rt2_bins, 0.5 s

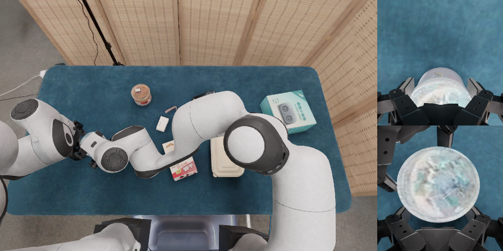R 340 369 27, 27 49 -83, 87 -49 -1, 85. L 347 434 60, -1 0 -100, 97 24 -1, 82. Camera 146 3 855, 37 2 -93, 7 -100 1

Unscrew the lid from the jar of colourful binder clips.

0 117 118 127 128 128 128 0 128 129 128 128 127 128 40
